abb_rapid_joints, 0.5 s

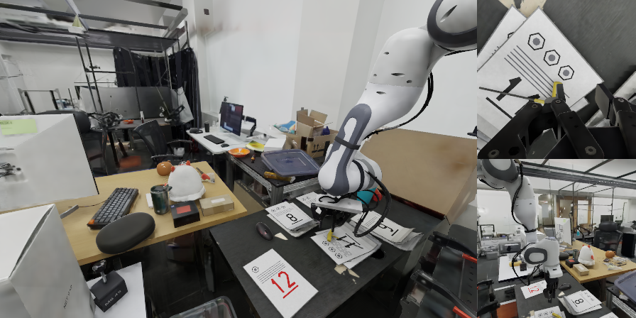R joints 1 45 -6 -128 22 172 35, 487 -71 91, -1 -1 -100, 88 48 -1, 40. Camera 241 588 615, 72 -60 -36, -64 -77 0
MoveAbsJ [0.9,45.3,-5.6,-127.7,21.7,172.1,35.2], vmax, fine, tool0;
g_MoveTo 40.0;

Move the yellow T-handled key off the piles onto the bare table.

MoveAbsJ [-2.4,42.9,-5.9,-129.4,23.3,171.8,35.6], vmax, fine, tool0;
g_MoveTo 39.5;
